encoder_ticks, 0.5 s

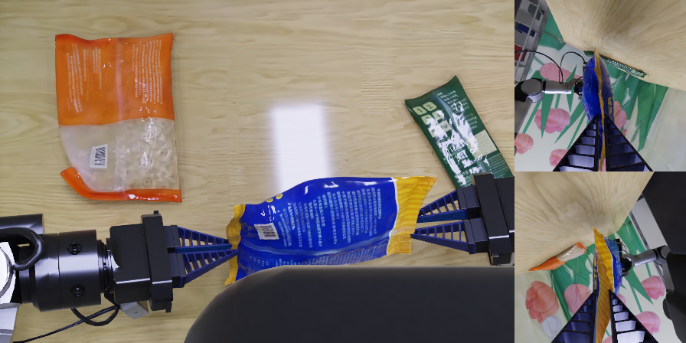R joints -5 -39 -1 -77 -112 99 9, 222 -173 137, -11 95 -30, -90 3 43, 17. L joints 17 23 -1 -111 98 78 -22, 195 56 140, 11 -95 -30, 88 23 -42, 9. Camera 142 22 870, 20 0 -98, -1 -100 0
1986,1606,2033,1171,769,3171,2145,17,2240,2308,2041,785,3166,2940,1793,9

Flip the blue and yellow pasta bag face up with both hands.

1949,1597,2058,1205,749,3195,1700,0,2221,2292,2062,800,3164,2978,2227,0
